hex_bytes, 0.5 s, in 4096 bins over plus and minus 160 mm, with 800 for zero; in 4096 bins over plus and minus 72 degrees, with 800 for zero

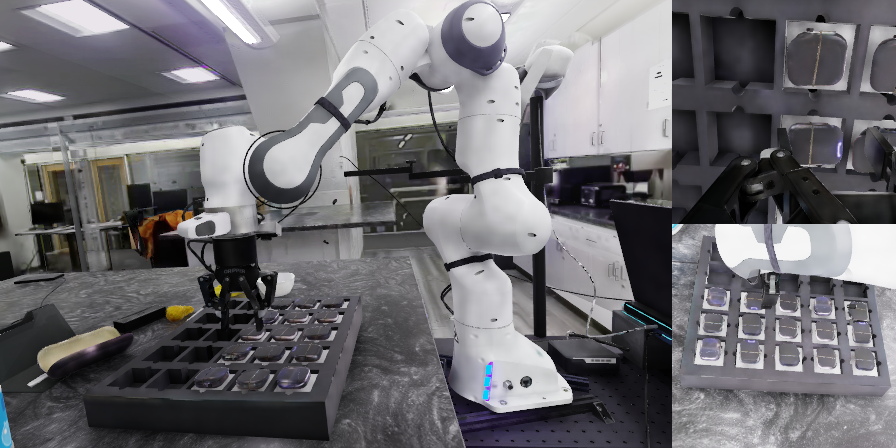R -190 253 638, -2 100 0, 99 2 -13, 56. Camera 349, -1 13 99, 100 8 0

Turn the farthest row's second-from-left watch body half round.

7A58018A28037FA7F660A
